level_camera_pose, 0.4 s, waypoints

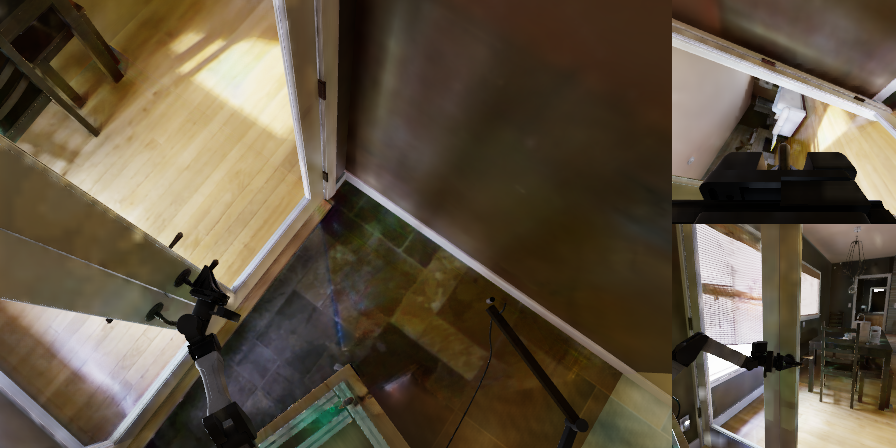R -381 1467 256, 30 4 95, 31 94 -14, 13. Camera 1663, 1 96 26, 100 -1 0
R405867314530504595531594486013

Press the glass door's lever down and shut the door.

R404867313516510598534593485036
